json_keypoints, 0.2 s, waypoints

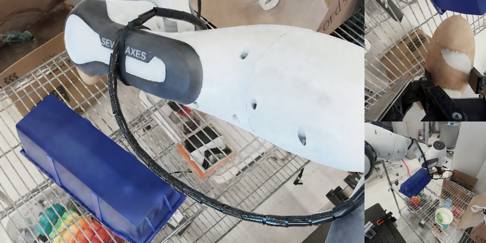R 865 165 190, 45 27 -85, 34 83 44, 53. Camera 337 332 855, 38 -28 -88, -60 -80 0
{"arm": {"points": [811.4, 133.5, 292.6, 852.3, 135.2, 174.1, 877.4, 195.5, 205.9]}}

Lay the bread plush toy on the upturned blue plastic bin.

{"arm": {"points": [770.8, 193.0, 317.1, 802.8, 227.2, 205.5, 802.3, 256.8, 219.2]}}
